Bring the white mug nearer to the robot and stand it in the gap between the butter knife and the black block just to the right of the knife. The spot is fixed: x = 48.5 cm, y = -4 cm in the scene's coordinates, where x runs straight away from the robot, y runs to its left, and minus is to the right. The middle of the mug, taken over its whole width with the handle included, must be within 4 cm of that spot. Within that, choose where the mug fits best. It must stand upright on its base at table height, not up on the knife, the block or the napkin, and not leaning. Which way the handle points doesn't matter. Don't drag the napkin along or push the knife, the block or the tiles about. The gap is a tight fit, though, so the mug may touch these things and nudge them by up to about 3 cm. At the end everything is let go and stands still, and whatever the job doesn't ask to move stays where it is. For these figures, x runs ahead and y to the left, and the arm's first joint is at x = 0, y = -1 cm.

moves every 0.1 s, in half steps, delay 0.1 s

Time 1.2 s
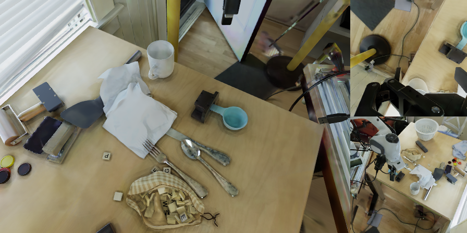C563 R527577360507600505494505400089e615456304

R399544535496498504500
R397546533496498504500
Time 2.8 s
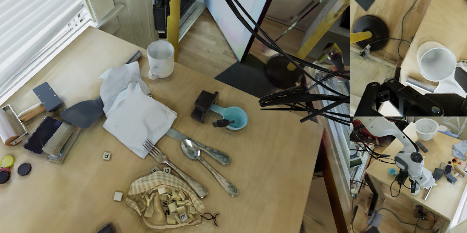C563 R492596371502600502492502400089e580475313

R476516507
R480514505
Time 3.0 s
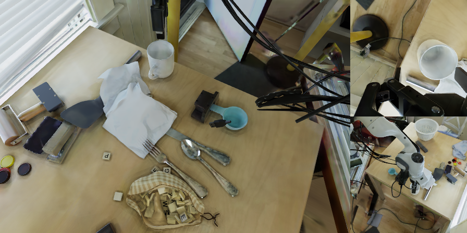C563 R491597371501600502492502400089e579476314

R484510504
R488506502494498502500
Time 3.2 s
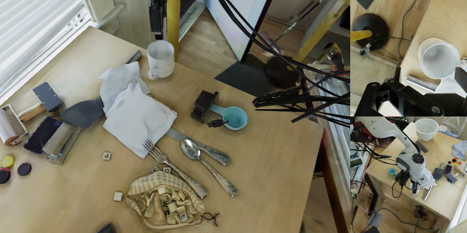C563 R490598372501600502492502400089e579477314

R490504500494498502500
R492504500
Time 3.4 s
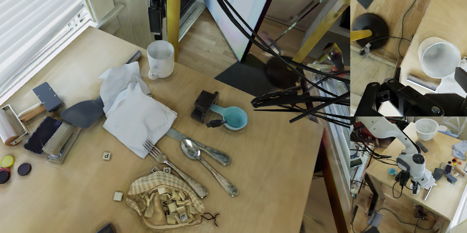C563 R489598372501600502492502400089e578477314

R496504500
hold
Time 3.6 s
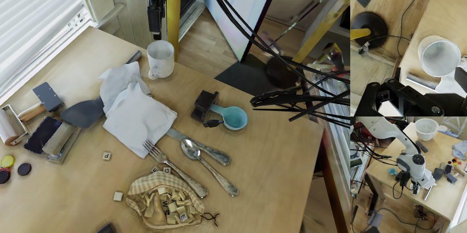C563 R488598372500600501492501400089e578478315

hold
hold
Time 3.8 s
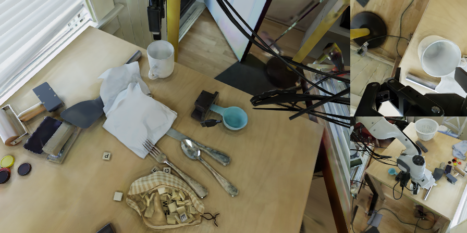C563 R488599372500600500493500400089e578478315

hold
hold
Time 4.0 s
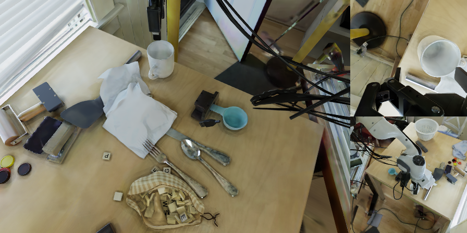C563 R488599372500600500493500400089e578478316

hold
hold
R506512504502500500460
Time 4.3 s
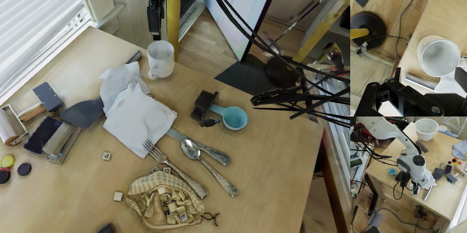C563 R488599372501600499493499400089e578478316

R510526506502500500460
R512544506502500500460
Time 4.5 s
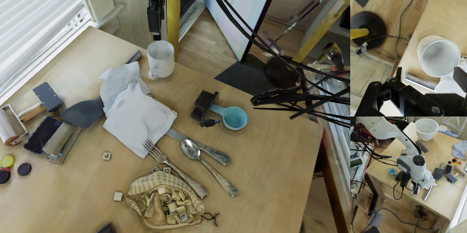C563 R488599372501600499493499400080e577478316

R510554506502500502467
R506556506502500504477
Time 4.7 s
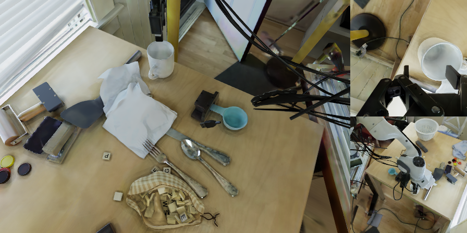C563 R489602372502600499493499400060e577479316

R502544504502500504487
R500536502
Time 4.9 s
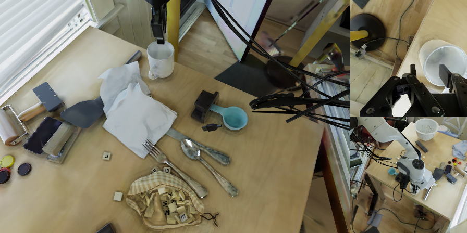C563 R490606373502600499493499400043e575481317

R500528500
R498522500
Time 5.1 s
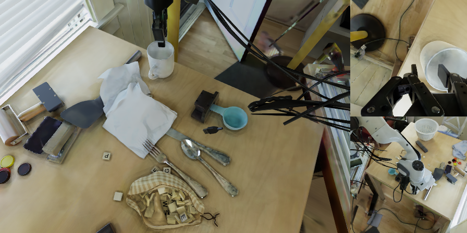C563 R490609373502600499493499400041e575482317

R498522502
R498518502
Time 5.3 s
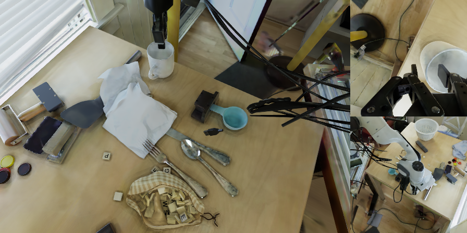C563 R490610372502600499493499400041e574483318

R498518502
R498520502
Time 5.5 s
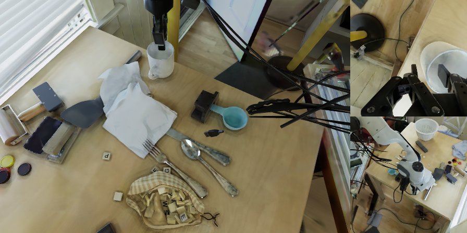C563 R490611372502600499493499400041e574483318

R498518502
R498514502
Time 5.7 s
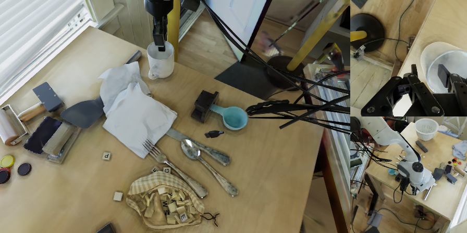C563 R490613372502600499493499400041e573484318

R498510504
R498504504
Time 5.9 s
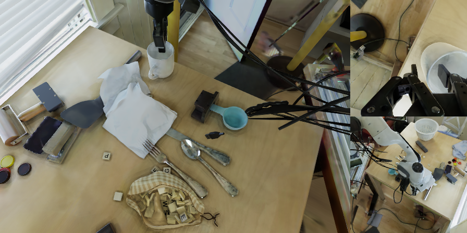C563 R490613372502600499493499400041e573484318

R498502504
R498502502
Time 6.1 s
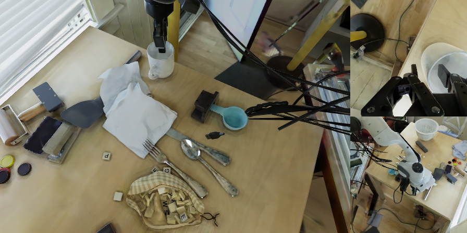C563 R490614372502600499493499400041e573484318

R498502502
hold
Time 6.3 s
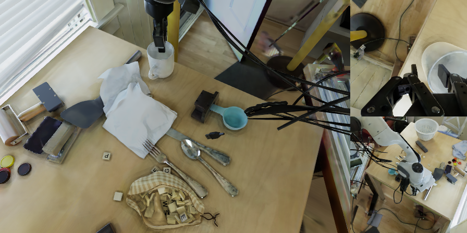C563 R490614373501600499493499400041e573484318

hold
R504502498
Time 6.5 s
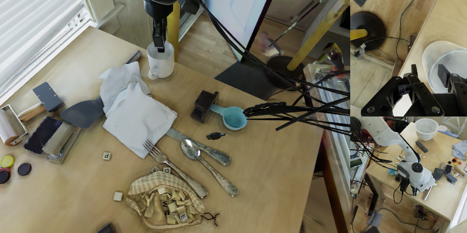C563 R490614373500600500493500400041e573484318

hold
hold
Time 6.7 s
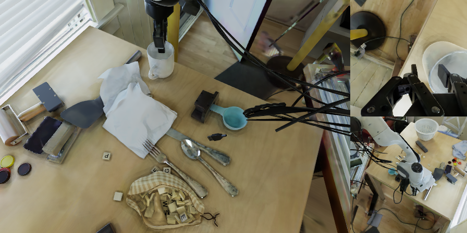C563 R490614373500600500493500400041e573484318

R500496498
R500496498
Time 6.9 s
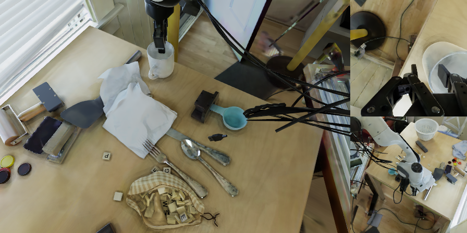C563 R490614373500600500493500400041e573484318

R500496498
R500496500
R500496500
R502496500
R502496500
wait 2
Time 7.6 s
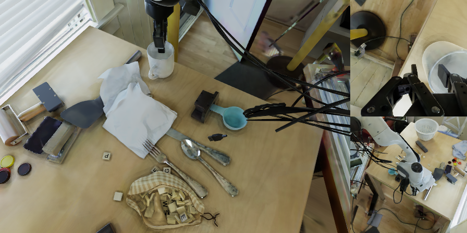C563 R490614373500600500493500400041e573484318

hold
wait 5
R500500500500500500460
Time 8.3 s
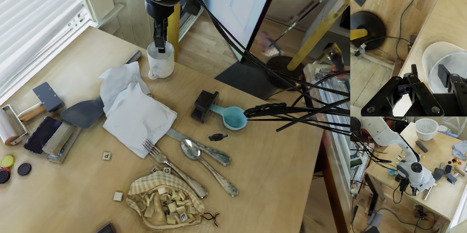C563 R490614373500600500493500400041e573484318

R500500500500500500460
R500500500500500500461
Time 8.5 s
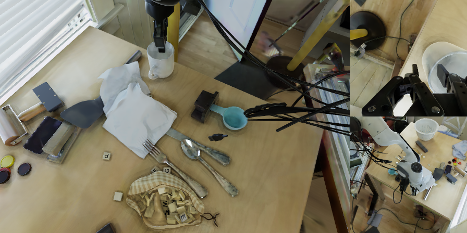C563 R490614373500600500493500400033e573484318

R500500500500500500472
R500500500500500500482
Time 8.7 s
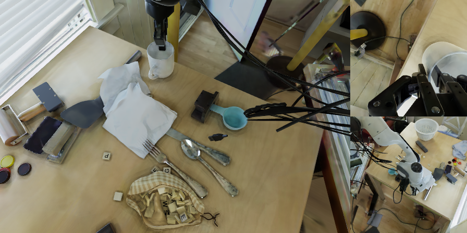C563 R490614373500600500493500400008e573484318

R500500500500500500492
R500500500500500500493
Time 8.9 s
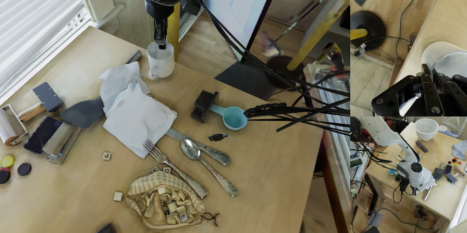C563 R490614373500600500493500400007e573484318

R500500500500500500493
R500500500500500500493
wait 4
R500482500
R500466500
R502430496
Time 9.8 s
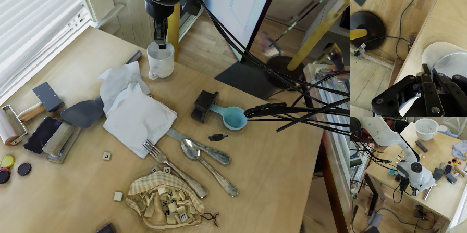C563 R490614373500600500493500400007e574483318

R504394492
R517390468
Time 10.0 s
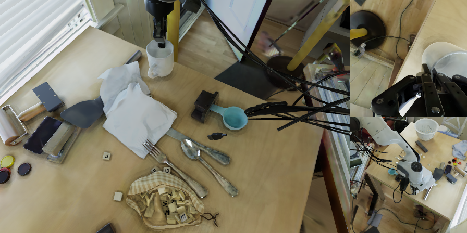C563 R489611372499600499493499400007e575482318

R529400447
R538426439
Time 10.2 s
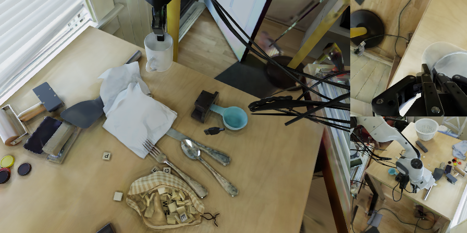C563 R489603371498600498493498400007e578478316

R544456423504502494494
R548476417504504494493
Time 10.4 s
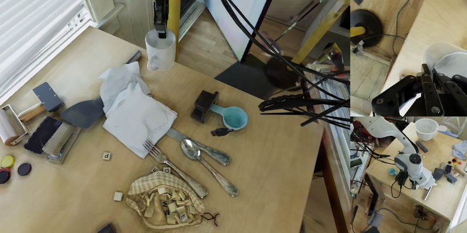C563 R491598366498600498494498400007e581474314

R546486423504504496494
R544488423506504498494
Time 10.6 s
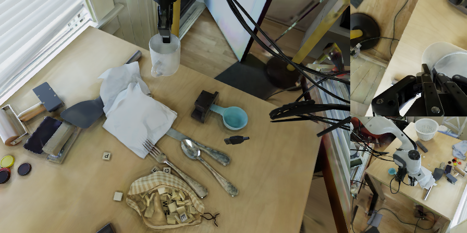C563 R495597359500600497494497400007e584471311

R540488427508504500494
R536486429508504502493
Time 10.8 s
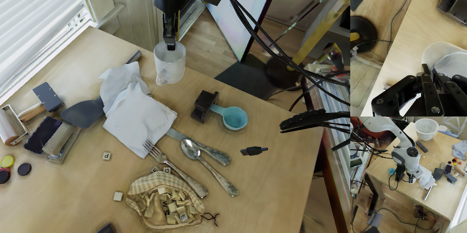C563 R498598353501600497494497400007e586469309

R525484451508504502494
R521482459506504502494
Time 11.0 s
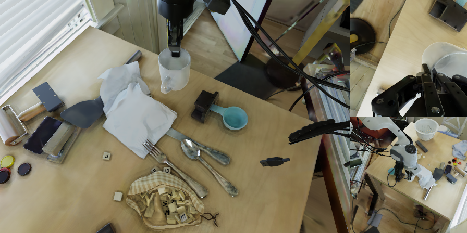C563 R501598346501600497495497400007e589466307

R515482468506504502493
R511482472506504502493
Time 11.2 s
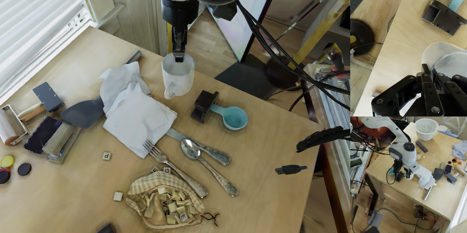C563 R503598344501600497495497400007e591465306

R509484474508504502493
R505484476508504502493
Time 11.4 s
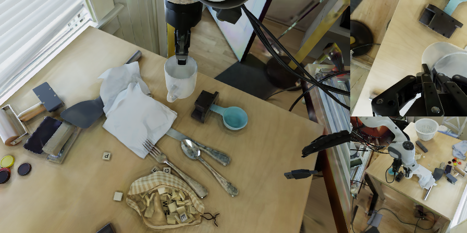C563 R505598341502600497495497400007e592464305

R500484482508504504493
R498484486506504504494
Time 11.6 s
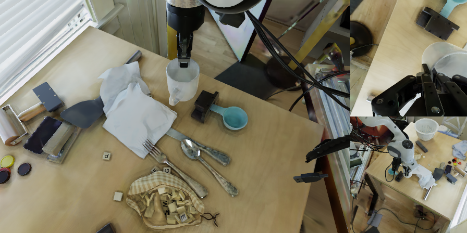C563 R506598339502600497495497400007e593464304

R498482488506504504494
R498482488506504502494
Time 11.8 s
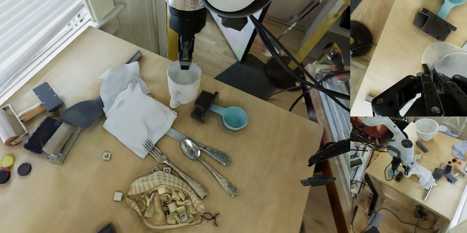C563 R506598338501600497495497400007e594463304

R496482488506504502494
R494484492506504502494
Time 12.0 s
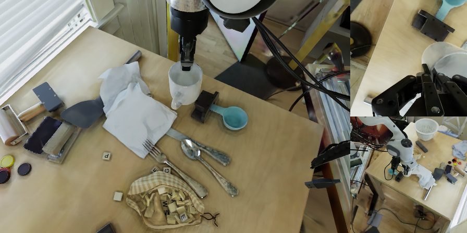C563 R507598337502600497495497400007e595463304

R492484498506504504494
R490484502508504504494
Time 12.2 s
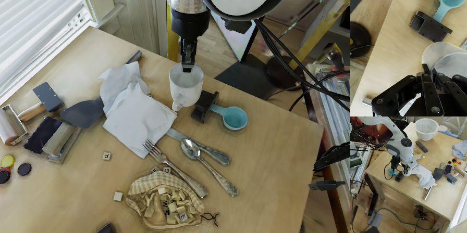C563 R507598336502600497495497400007e595463303

R490484504508504504494
R488484504506504502494
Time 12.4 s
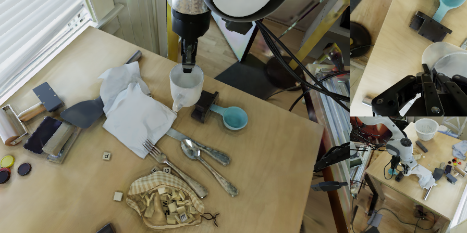C563 R508598336501600497495497400007e595462303

R488484504506504502494
R490484504504504502494
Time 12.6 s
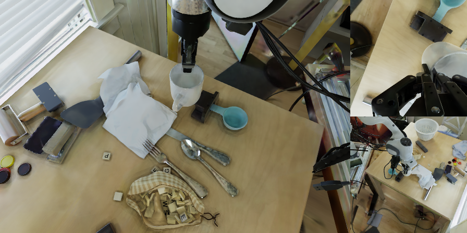C563 R507598336501600498494498400007e596462303

R492488506
R494494506
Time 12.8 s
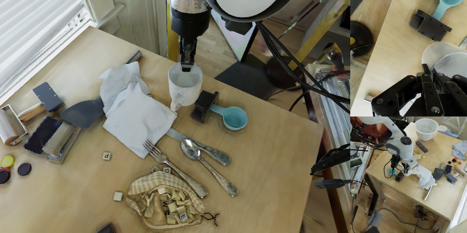C563 R507597336500600499493499400007e596462303

R498500506
R498502506
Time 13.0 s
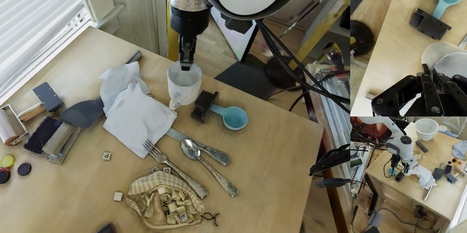C563 R506596336500600499493499400007e597462303

R498504504
R498504502
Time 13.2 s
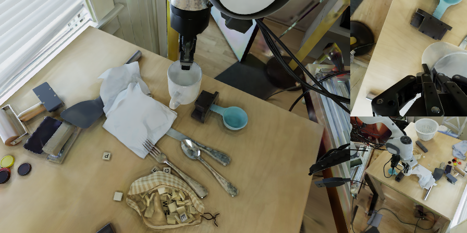C563 R506596336500600500492500400007e597462303

R498504502
R498504500
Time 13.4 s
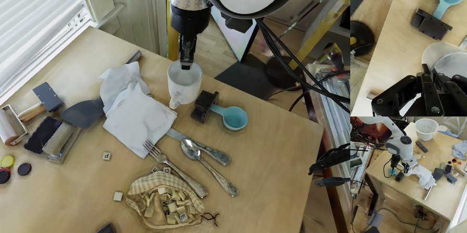C563 R506596336500600500492500400007e597462303

R498504502
R498504502
R498504502
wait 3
